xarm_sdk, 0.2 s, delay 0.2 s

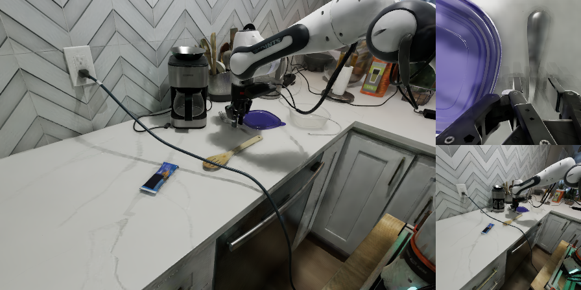R 696 -18 18, -1 0 -100, -11 99 1, 30. Camera 59 606 464, 65 -54 -53, -61 -79 5
arm.set_servo_cartesian([696.1, -18.1, 18.4, 179.7, -0.6, -173.5])
arm.set_gripper_position(301)

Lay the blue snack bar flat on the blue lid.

arm.set_servo_cartesian([689.0, -4.7, 89.9, 179.7, -0.7, -180.2])
arm.set_gripper_position(728)
